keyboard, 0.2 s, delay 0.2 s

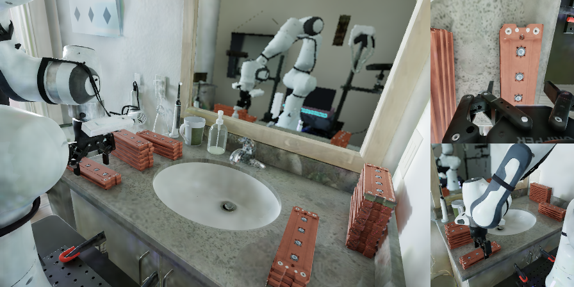R -337 376 609, 0 100 -2, -50 -2 -86, 88. Camera 401, 4 38 92, 99 -11 0

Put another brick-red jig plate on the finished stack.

-
